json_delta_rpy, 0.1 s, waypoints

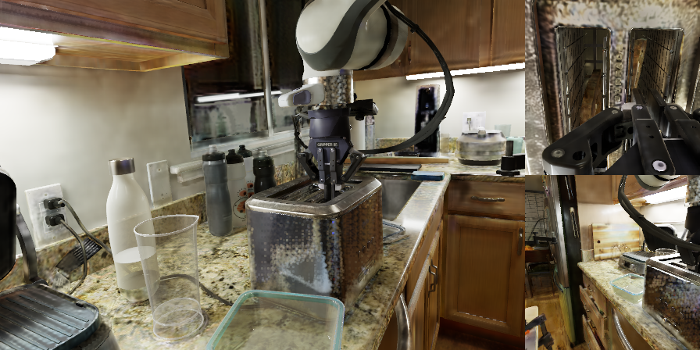R 532 -202 179, 0 0 -100, -100 7 0, 11. Camera 315 389 348, 52 -83 -19, -85 -52 -7

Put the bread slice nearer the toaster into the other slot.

{"arm": {"position": {"x": 0.2, "y": 0.3, "z": 60.1}, "rotation": {"roll": -0.3, "pitch": -0.4, "yaw": 0.6}, "grip": 0.14}}
